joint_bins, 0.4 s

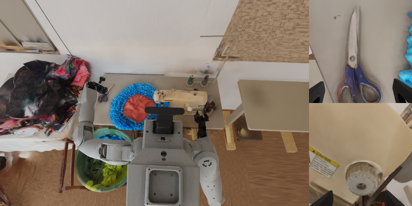R joints 33 -19 -6 114 17 0 -6, 450 -353 138, 100 -5 -8, 1 -80 60, 57. L joints 17 47 -9 -73 3 48 51, 659 517 118, 43 -20 -88, -44 -90 -1, 76. Camera -185 41 1474, 47 0 -88, 2 -100 1

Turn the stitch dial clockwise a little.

127 121 128 122 145 143 116 192 128 128 128 128 128 128 128 219
